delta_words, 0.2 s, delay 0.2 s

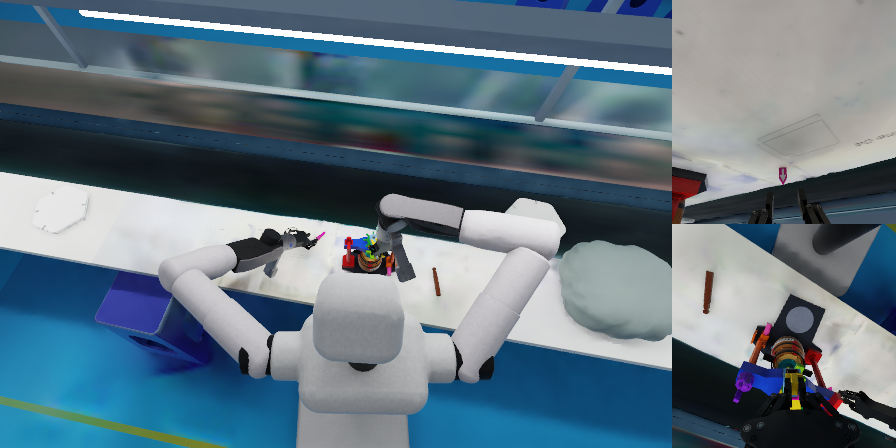R 119 1041 451, -2 100 4, -95 -1 -32, 7. L -125 1243 606, 46 75 47, -71 0 70, 31. Camera 1297, -2 88 47, 100 2 0

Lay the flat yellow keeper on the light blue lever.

R left 1 up 3 away 7 tipaway 0 close 7 L right 0 close 1
